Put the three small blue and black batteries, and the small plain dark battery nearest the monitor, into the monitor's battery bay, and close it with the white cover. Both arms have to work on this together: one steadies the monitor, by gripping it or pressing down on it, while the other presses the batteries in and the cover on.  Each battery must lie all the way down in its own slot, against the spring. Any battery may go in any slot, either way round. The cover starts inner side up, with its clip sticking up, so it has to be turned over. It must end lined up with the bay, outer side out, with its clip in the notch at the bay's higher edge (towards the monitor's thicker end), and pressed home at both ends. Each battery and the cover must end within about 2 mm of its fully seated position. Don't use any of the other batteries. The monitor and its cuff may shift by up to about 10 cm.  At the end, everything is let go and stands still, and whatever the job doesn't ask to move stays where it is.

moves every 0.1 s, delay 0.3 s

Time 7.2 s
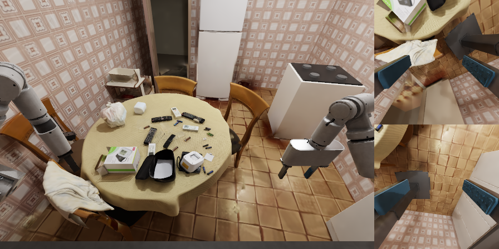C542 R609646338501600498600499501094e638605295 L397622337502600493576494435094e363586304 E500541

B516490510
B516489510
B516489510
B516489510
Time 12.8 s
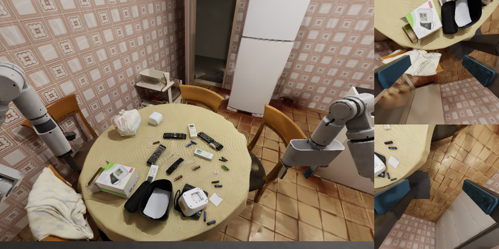C541 R607646338501600498600499500094e636605295 L395621339502600493576494435094e361585306 E500541

B517491510
B517491509
B517491509
B517491510
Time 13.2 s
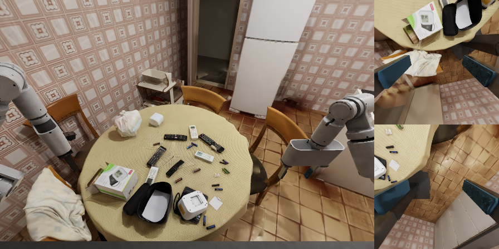C542 R606649337501600498600499500094e635608294 L394624338502600493576494435094e360588306 E500541

B517491510
B517491510
B517491510
B517491510
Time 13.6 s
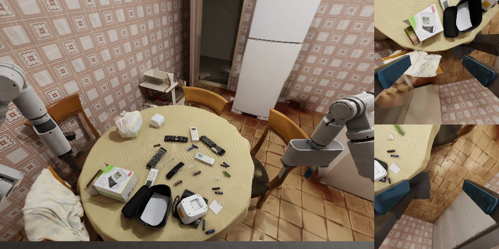C541 R606647337501600498600499501094e635606294 L394622336502600493576494435094e360586303 E500541

B517491510
B517491509
B517491509
B517491510
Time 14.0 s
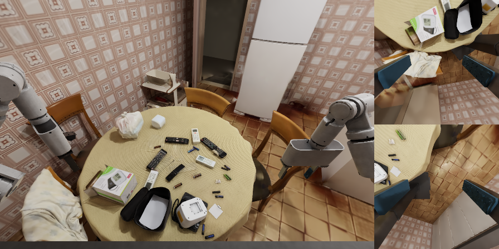C541 R610650337501600498600499499094e639609293 L398625339502600493575494434094e364589307 E500541

B517491510
B517491510
B517491510
B513494507
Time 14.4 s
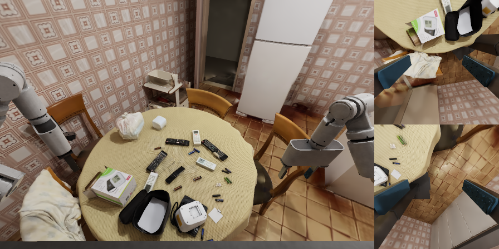C542 R606648337501600498600499500094e634607293 L394623338502600493575494435094e359587305 E500541

B508496504
hold
hold
hold
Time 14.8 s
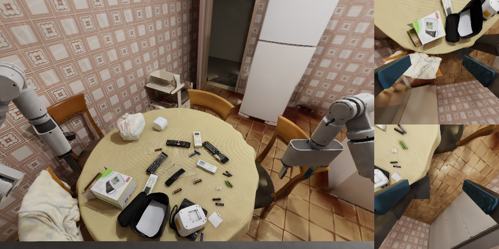C542 R605649337501600498600499500094e634608294 L393625337502600493576494435094e359588304 E500541

hold
L506504501500501499500e502503500
L523517502500504496500e508512499
L545533503500507492500e515523498
L567546501501510488500e523533495
L584553495501513485500e529541491
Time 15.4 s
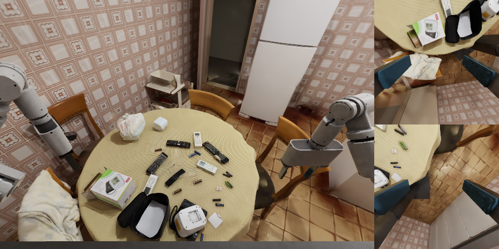C542 R605649337501600498600499500094e634608294 L395626337503600493575493434094e360590304 E500541

L598555487502514482500e533545486
L606551479502514479500e536547481
L609542471503513478500e537545476
L606530466503511478500e536541473
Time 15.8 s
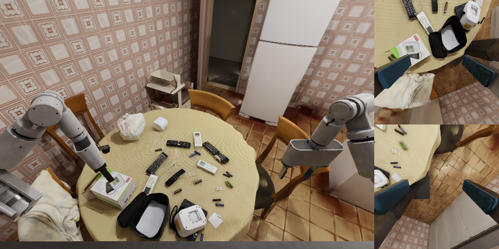C542 R605649337501600498600499500094e634608294 L426646337521598493560481423094e370604301 E500541

L595517464503510479500e533535472
L580506467503507481500e528528474
L560501473503505485500e521520478
L535499483502503491500e513511487
